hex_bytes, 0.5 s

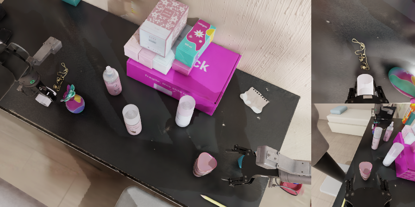R 202 846 143, -80 57 18, 24 1 97, 70. L -391 1004 415, 0 100 1, 89 0 -46, 49. Camera 1030, 0 93 36, 100 0 0

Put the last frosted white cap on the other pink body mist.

8008008008008008000167E386D57B809B347F9EA5
